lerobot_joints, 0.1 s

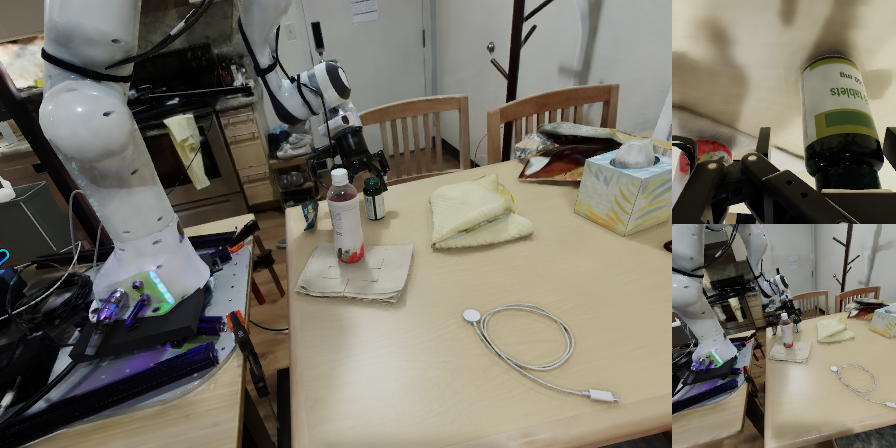R joints 26 28 8 -126 -48 129 149, 452 179 65, 12 -55 -83, 97 24 -2, 81. Camera 298 -599 480, 6 85 -52, 97 -17 -17
{"j1.pos": 26.0, "j2.pos": 28.3, "j3.pos": 7.6, "j4.pos": -125.6, "j5.pos": -47.9, "j6.pos": 129.0, "j7.pos": 148.8, "grip.pos": 92}

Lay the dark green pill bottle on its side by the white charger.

{"j1.pos": 27.1, "j2.pos": 29.8, "j3.pos": 6.6, "j4.pos": -124.4, "j5.pos": -48.7, "j6.pos": 129.2, "j7.pos": 150.4, "grip.pos": 92}
